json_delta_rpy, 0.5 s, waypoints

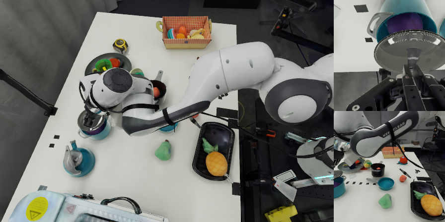R 916 -6 160, 56 -1 -83, 1 100 0, 11. Camera 563 245 832, 7 -43 -90, -99 -16 0

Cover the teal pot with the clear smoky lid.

{"arm": {"position": {"x": -2.7, "y": 0.7, "z": 0.3}, "rotation": {"roll": -0.2, "pitch": 0.2, "yaw": 0.1}, "grip": 0.00}}
